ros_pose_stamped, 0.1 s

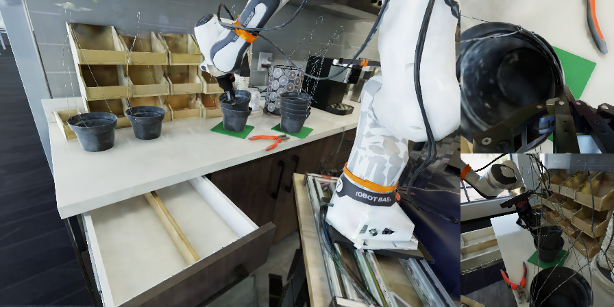R 397 -405 142, -31 -43 -85, -21 90 -38, 2. Camera 282 511 396, 11 -88 -47, -98 -17 9
pose: {position: {x: 0.3969, y: -0.4054, z: 0.1421}, orientation: {x: 0.071, y: -0.958, z: 0.214, w: 0.177}}
gripper: {position: 0.0018}

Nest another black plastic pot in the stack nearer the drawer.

pose: {position: {x: 0.4055, y: -0.4139, z: 0.1340}, orientation: {x: 0.047, y: -0.974, z: 0.143, w: 0.170}}
gripper: {position: 0.0005}
